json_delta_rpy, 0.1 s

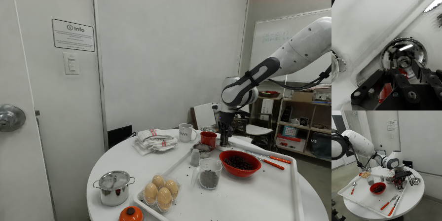R 702 -238 54, 0 0 -100, -77 64 0, 31. Camera 422 612 424, 62 -74 -24, -76 -64 3

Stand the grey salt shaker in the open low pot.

{"arm": {"position": {"x": 1.0, "y": 3.8, "z": 16.7}, "grip": 0.35}}
